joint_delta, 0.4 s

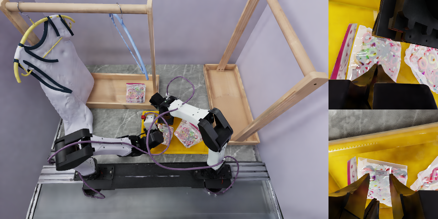R joints 43 107 75 -48 12 54, 264 -62 46, 26 -3 -96, -18 -98 -2, 34. L joints -72 94 41 8 -37 -62, 200 -35 55, 76 -35 -55, -10 -90 43, 2. Camera -123 -39 936, 47 -2 -88, -1 -100 1

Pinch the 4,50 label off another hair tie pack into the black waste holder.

R503500495502502508501 L502516500507506505499
